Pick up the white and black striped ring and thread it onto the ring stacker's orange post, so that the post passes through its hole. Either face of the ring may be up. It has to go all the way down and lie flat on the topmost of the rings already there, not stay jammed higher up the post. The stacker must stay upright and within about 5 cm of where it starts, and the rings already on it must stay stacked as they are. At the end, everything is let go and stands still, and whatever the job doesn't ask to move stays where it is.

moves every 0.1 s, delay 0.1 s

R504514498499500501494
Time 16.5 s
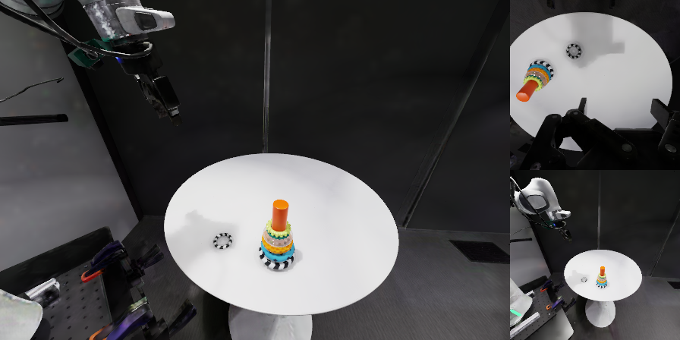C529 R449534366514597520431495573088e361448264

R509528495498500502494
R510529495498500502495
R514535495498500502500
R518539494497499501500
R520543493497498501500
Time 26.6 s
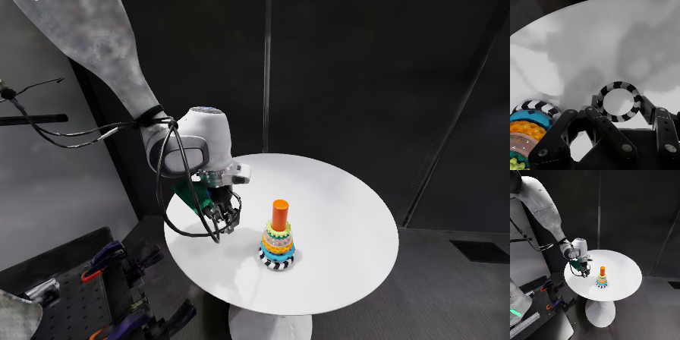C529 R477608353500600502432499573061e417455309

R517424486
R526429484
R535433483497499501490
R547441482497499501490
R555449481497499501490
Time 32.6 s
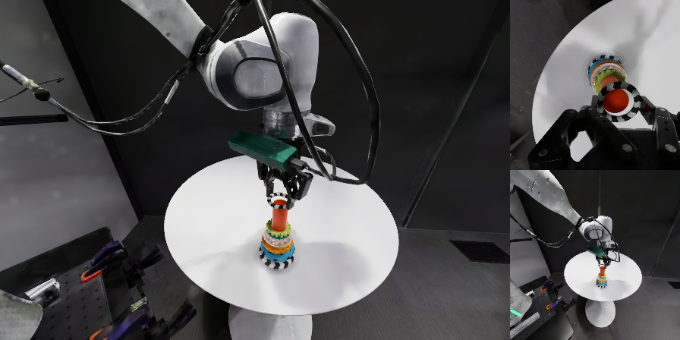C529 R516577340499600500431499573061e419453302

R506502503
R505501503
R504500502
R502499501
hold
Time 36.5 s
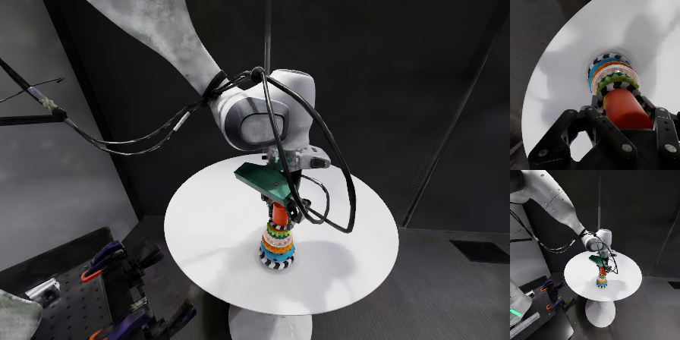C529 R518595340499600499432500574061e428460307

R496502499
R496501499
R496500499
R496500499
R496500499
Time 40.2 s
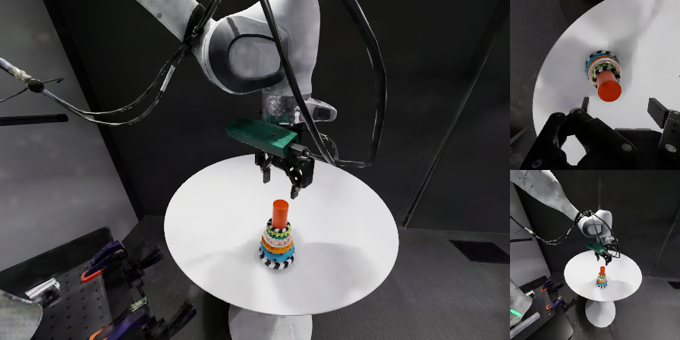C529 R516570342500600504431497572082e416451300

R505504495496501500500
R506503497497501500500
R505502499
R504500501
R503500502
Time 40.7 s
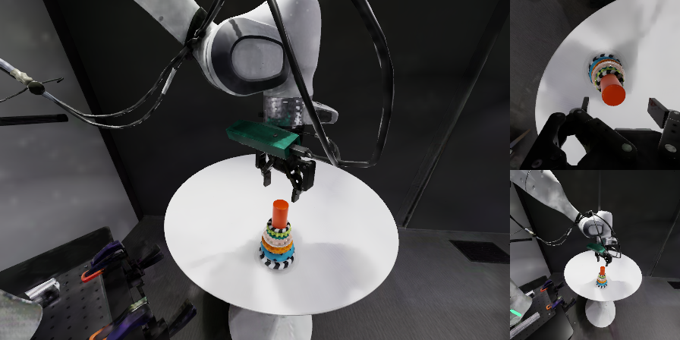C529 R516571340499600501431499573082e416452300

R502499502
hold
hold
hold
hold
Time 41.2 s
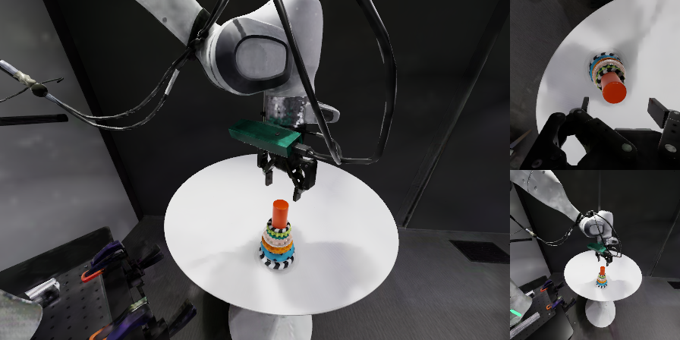C529 R517571340499600500431499573082e417452301

hold
hold
hold
hold
hold
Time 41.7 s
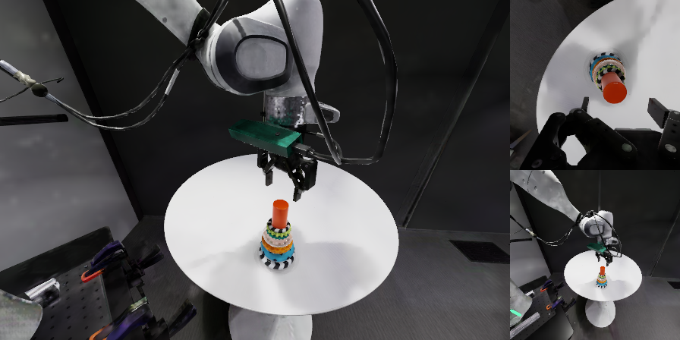C529 R517571340499600500432499573082e417452301

hold
hold
hold
hold
hold
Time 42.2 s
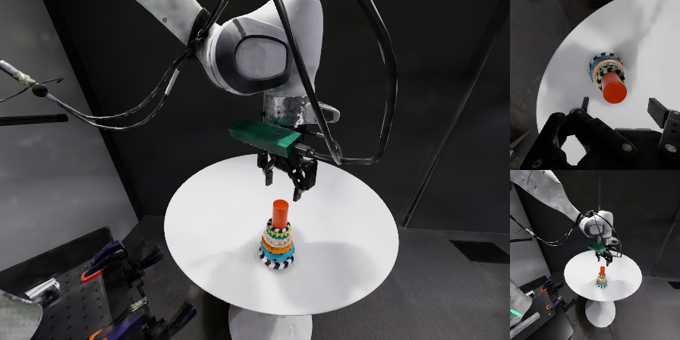C529 R517571340499600500432499573082e417452301

done
